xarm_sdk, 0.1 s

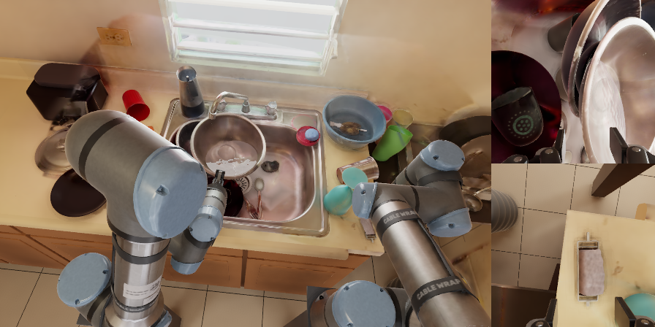R 293 -440 247, 4 0 -100, -15 99 0, 56. L 368 70 194, 76 4 -65, 65 -17 74, 44. Camera -125 -44 1070, 55 3 -83, 10 -100 3
right.set_servo_cartesian([293.2, -439.7, 246.8, -179.9, 2.2, -171.3])
right.set_gripper_position(542)
left.set_servo_cartesian([368.2, 69.7, 194.3, 131.4, -8.8, 85.3])
left.set_gripper_position(428)

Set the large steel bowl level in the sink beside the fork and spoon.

right.set_servo_cartesian([293.2, -439.8, 246.9, -179.9, 2.1, -171.3])
right.set_gripper_position(540)
left.set_servo_cartesian([369.9, 68.8, 192.4, 131.3, -8.8, 85.4])
